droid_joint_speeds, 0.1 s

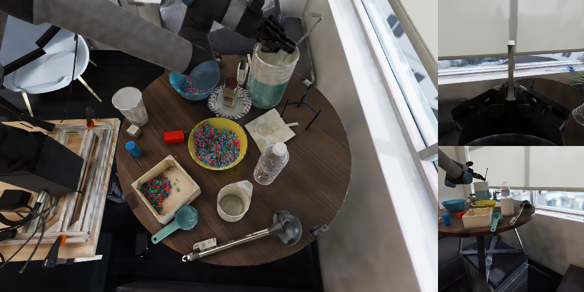R joints -171 -43 81 -192 -112 10, 853 180 217, 88 -23 -41, -26 -97 0, 12. Camera 628 -313 607, 3 45 -89, 100 -6 0

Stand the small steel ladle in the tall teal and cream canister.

[0.00, 0.00, 0.01, 0.00, 0.00, 0.00, 1.00]
